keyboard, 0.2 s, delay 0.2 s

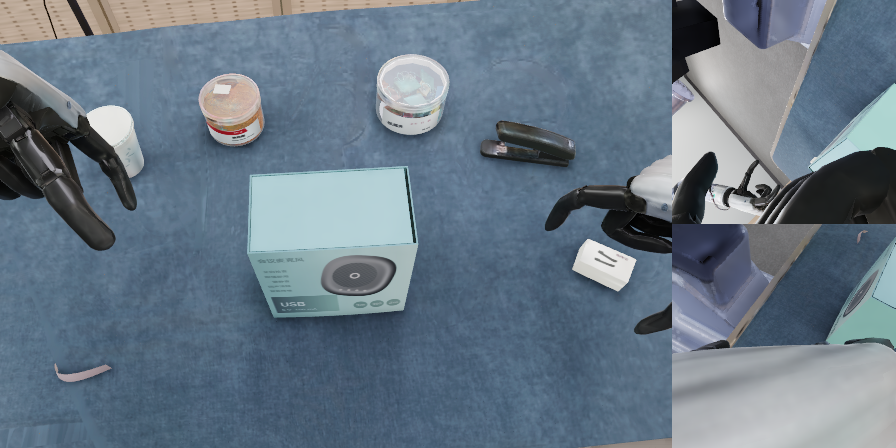R 215 417 186, -65 68 -34, -55 -11 83, 97, tips -16 71 140, -22 152 145, -31 82 98, -43 82 79, -60 84 69. L -176 337 195, 65 63 -42, -25 70 66, 98, tips 1 65 146, 6 149 154, 20 80 97, 33 81 78, 48 86 68. Camera 633, -2 87 49, 100 2 0

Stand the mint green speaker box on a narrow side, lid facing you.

esc
